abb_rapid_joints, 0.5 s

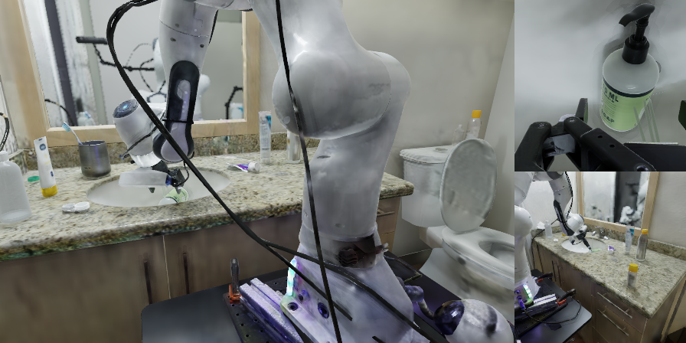R joints 25 39 -4 -111 -68 156 111, 626 208 -53, 45 -25 -86, 48 88 -1, 88. Camera -332 271 306, 88 -36 -30, -38 -93 0
MoveAbsJ [24.6,38.6,-3.7,-111.1,-67.9,156.5,111.2], vmax, fine, tool0;
g_MoveTo 87.6;

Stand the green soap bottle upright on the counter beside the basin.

MoveAbsJ [24.8,39.5,-4.0,-110.2,-68.3,157.0,111.6], vmax, fine, tool0;
